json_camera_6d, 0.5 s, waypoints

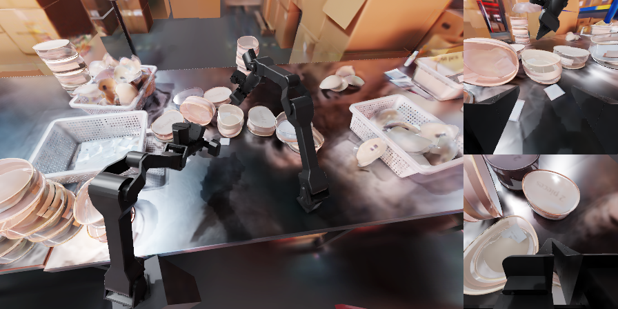R 34 -292 935, -40 23 89, 54 -72 43, 0. L -94 -82 809, 50 -41 76, 85 41 -33, 86. Camera 667, 0 -61 -79
{"right": {"position": [0.034, -0.292, 0.935], "rotation": [-0.737, -0.655, -0.169, 0.542, -0.721, 0.432], "gripper": 0.000}, "left": {"position": [-0.094, -0.082, 0.809], "rotation": [0.178, -0.812, -0.555, 0.849, 0.412, -0.331], "gripper": 0.086}}

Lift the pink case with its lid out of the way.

{"right": {"position": [0.033, -0.291, 0.935], "rotation": [-0.737, -0.654, -0.170, 0.541, -0.721, 0.432], "gripper": 0.000}, "left": {"position": [-0.064, -0.089, 0.862], "rotation": [0.190, -0.797, -0.573, 0.829, 0.443, -0.340], "gripper": 0.086}}
